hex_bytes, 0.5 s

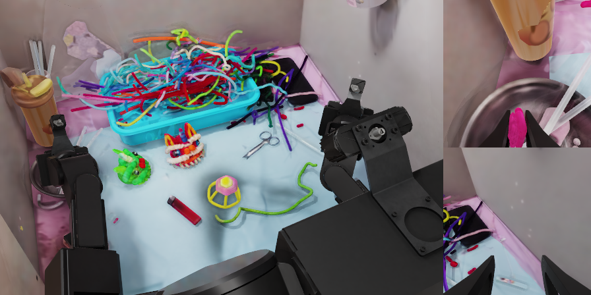R 275 770 740, 29 33 90, 95 0 -30, 45. L -364 859 666, -52 59 61, 85 27 46, 14. Camera 929, 0 77 63, 100 0 0

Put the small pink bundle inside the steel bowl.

8107FB7FA80980080A89E79C7FF858800800800EE2
